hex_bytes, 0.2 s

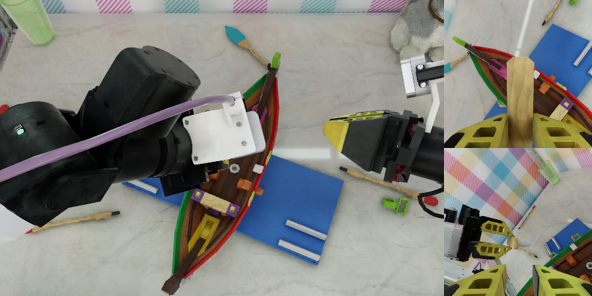R 124 390 227, -89 18 42, 42 69 59, 19. L -17 439 234, 51 74 44, 24 36 -90, 17. Camera 714, -2 89 46, 100 2 0

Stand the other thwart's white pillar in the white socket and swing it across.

800800800800800800C926FE7F0A556C664769AFFF
